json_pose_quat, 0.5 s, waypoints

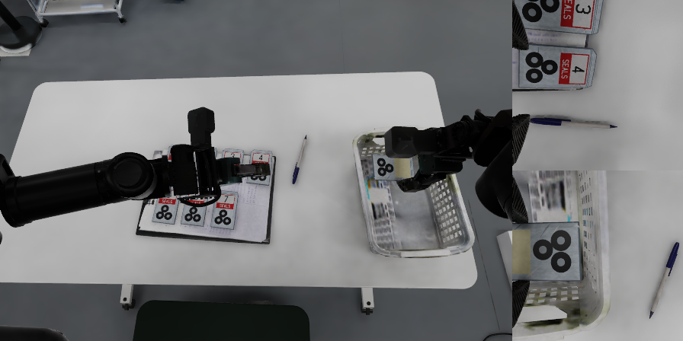R 473 -467 111, 21 23 -95, 98 1 22, 57. L 481 -145 65, 35 -44 -83, -5 -89 45, 64. Camera 133 -214 858, 41 8 -91, 3 -100 -7
{"right": {"position": [0.473, -0.467, 0.111], "rotation": [0.006, -0.687, -0.709, -0.157], "gripper": 0.057}, "left": {"position": [0.481, -0.145, 0.065], "rotation": [0.233, 0.955, 0.017, 0.181], "gripper": 0.064}}

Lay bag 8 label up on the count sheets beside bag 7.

{"right": {"position": [0.464, -0.447, 0.166], "rotation": [0.003, -0.632, -0.727, -0.269], "gripper": 0.042}, "left": {"position": [0.461, -0.140, 0.085], "rotation": [0.332, 0.936, 0.042, 0.108], "gripper": 0.063}}
